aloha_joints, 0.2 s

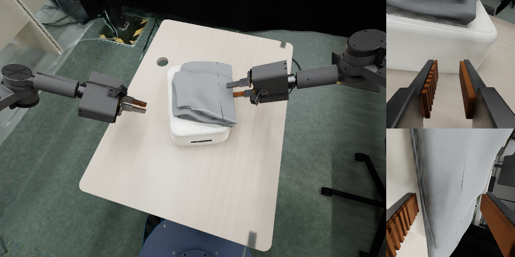R joints 16 67 -47 -28 -54 -6, 632 -118 118, 12 89 -44, 0 44 90, 49. L joints -11 59 -46 29 -68 -89, 575 161 113, -4 -88 -47, -98 -7 20, 17. Base. Head 0 67. Camera 301 0 595, 39 1 -92, 0 -100 -1
[-0.197, 1.026, -0.809, 0.504, -1.184, -1.551, 0.25, 0.273, 1.165, -0.815, -0.482, -0.941, -0.112, 0.71, 0.000, 0.000, 0.000, -0.001, 1.169]

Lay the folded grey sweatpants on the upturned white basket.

[-0.197, 1.026, -0.809, 0.504, -1.184, -1.551, 0.26, 0.287, 1.080, -0.890, -0.504, -0.939, -0.090, 0.85, 0.000, 0.000, 0.001, -0.001, 1.170]
